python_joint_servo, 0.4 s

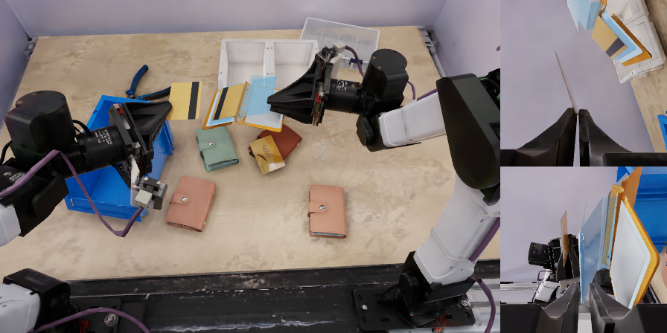R joints 9 103 42 61 -67 90, 328 -78 201, 24 97 0, -2 0 -100, 8. L joints -22 53 28 8 37 108, 281 109 235, 47 -85 -24, -1 26 -96, 2. Camera -119 -15 702, 53 -2 -85, -4 -100 0
right.servo_j([0.158, 1.804, 0.736, 1.066, -1.165, 1.579])
right.gripper.move(0.008)
left.servo_j([-0.382, 0.932, 0.494, 0.141, 0.650, 1.884])
left.gripper.move(0.002)

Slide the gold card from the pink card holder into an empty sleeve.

right.gripper.move(0.005)
left.servo_j([-0.415, 1.466, 0.573, 0.643, 0.762, 1.843])
left.gripper.move(0.001)
